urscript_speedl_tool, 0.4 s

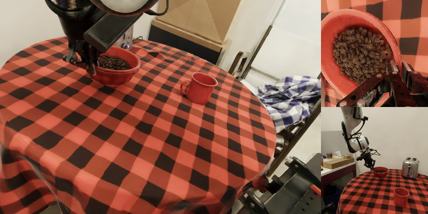R -109 245 471, 13 91 39, -36 41 -84, 10. Camera 349, 14 55 82, 97 -24 0

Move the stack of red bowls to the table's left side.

speedl(in_tool([-0.024, 0.183, -0.021, -0.02, 0.10, 0.22]), a=5)
rq_move(255)
